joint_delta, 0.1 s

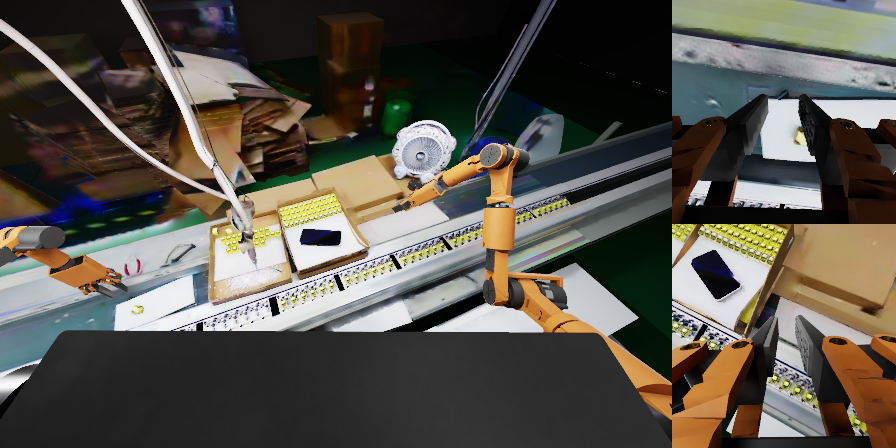R joints 142 -82 -90 -77 31 108 -40, 584 -219 339, 32 38 -87, 76 -65 0, 18. L joints -87 -31 100 -83 -59 75 -28, 358 757 146, 0 0 -100, 48 -88 0, 32. Torso joints 22. Base. Camera 55 -2 921, 61 0 -79, 0 -100 1

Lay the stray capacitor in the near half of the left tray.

R500500500500500500500501 L497498502508500496500499
